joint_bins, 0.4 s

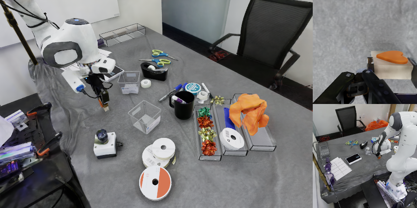R joints -19 16 8 -152 -10 168 -5, 407 -61 66, 0 1 -100, -2 100 1, 48. Camera 267 -716 612, 39 62 -68, 82 -58 -5

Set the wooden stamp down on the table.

115 126 136 123 116 130 81 23
